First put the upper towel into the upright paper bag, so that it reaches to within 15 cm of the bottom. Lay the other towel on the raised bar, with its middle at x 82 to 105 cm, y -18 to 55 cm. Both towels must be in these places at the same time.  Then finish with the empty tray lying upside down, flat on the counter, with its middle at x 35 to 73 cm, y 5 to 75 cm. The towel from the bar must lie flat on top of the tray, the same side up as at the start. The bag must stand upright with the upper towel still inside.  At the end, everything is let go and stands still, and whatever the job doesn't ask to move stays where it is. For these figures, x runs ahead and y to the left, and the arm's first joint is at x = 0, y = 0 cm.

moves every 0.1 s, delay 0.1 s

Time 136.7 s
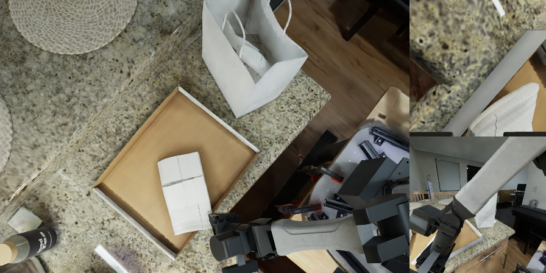C582 R509750225454589495412454486007

R499499500500500500493
R499499500500500500493
R499499500500500500493
hold
hold
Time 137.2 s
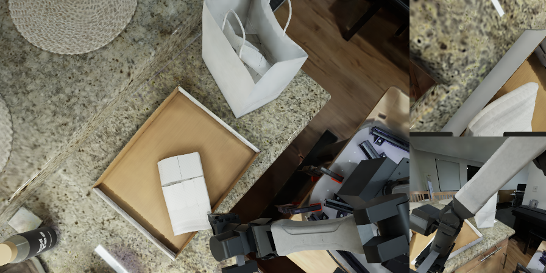C582 R509750225454589495412454486007

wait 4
R508498499500498501493
R515495499500495502493
R523496499500493503493
R527493499500491504493
R525490498500491505493
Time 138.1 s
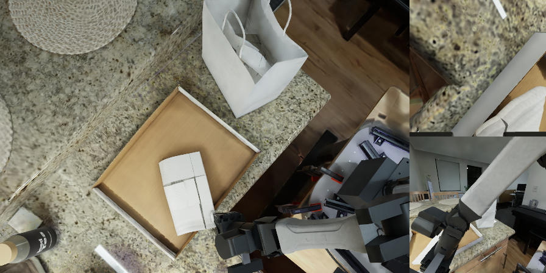C582 R513751226454588494413453484007

R524491497500490505493
R520493497500491504514
R517495497500492503500
R511495497500495502512
